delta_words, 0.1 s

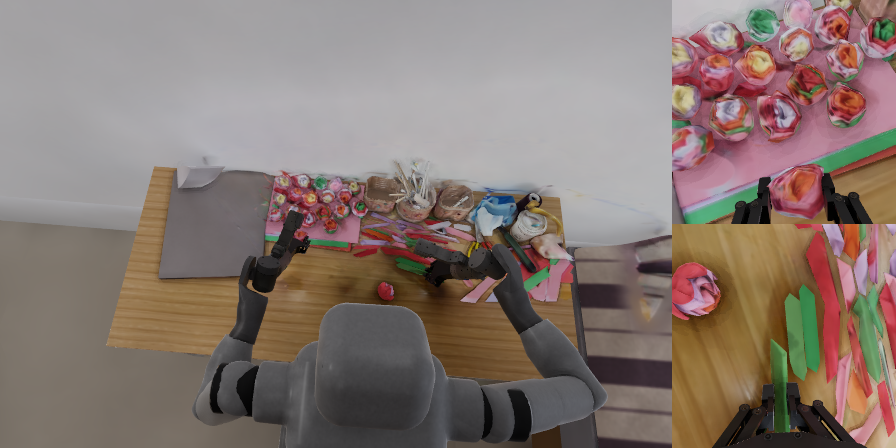R 284 1241 332, -39 91 16, 38 0 93, 10. L -99 1235 443, 27 70 66, 92 0 -38, 38. Camera 1328, 1 93 37, 100 -1 0

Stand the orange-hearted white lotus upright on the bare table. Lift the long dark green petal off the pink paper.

R left 23 up 2 near 10 ccw 2 close 1 L right 7 down 2 near 13 cw 3 close 1
